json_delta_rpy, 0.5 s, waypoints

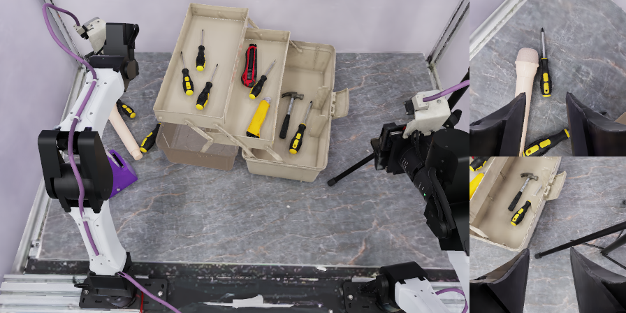R 248 -255 306, 92 17 -34, 18 -98 0, 46. L 513 368 189, 62 52 -59, 66 -75 3, 40. Camera -169 17 962, 50 3 -87, 2 -100 -3

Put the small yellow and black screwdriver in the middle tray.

{"right": {"position": {"x": 0.1, "y": -0.2, "z": 0.6}, "rotation": {"roll": 0.0, "pitch": -0.1, "yaw": 0.0}}, "left": {"position": {"x": 12.5, "y": 10.6, "z": -75.8}, "rotation": {"roll": -0.7, "pitch": 2.3, "yaw": 2.4}, "grip": 0.44}}
